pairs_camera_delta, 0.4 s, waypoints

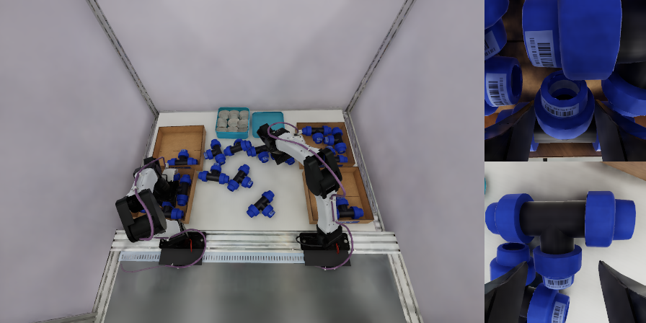R 185 -40 1073, 47 6 88, 38 89 -26, 71. L -341 193 990, 5 51 86, 100 4 -8, 55. Camera 981, -5 -49 -87

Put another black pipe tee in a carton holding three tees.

R: position x=-1 y=+5 z=+28 rotation rx=+1.4 ry=+0.2 rz=+0.2 grip=-1 | L: position x=+0 y=-1 z=-4 rotation rx=-0.3 ry=+0.0 rz=+0.0 grip=+15
